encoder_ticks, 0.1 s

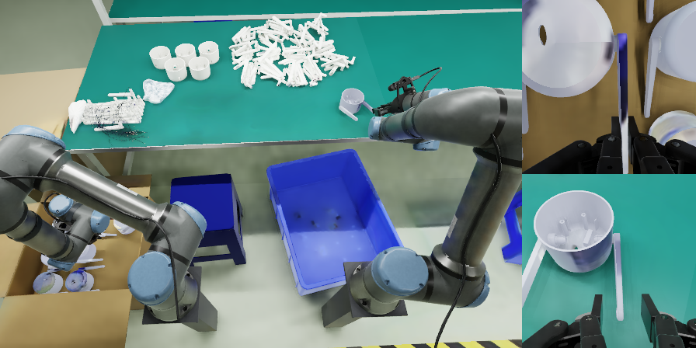R joints -99 -122 -113 1 111 -28, 664 -448 64, 60 27 -75, 42 -91 0, 36. L joints -21 -151 -115 -2 91 -23, 300 727 -281, 0 3 -100, 100 2 0, 7. Camera -192 38 1005, 52 -1 -86, -3 -100 -1
921,658,766,2057,3315,1732,36,1810,329,735,2026,3083,1789,7

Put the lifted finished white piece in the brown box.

927,641,774,2067,3311,1737,36,1810,303,748,2041,3083,1789,0
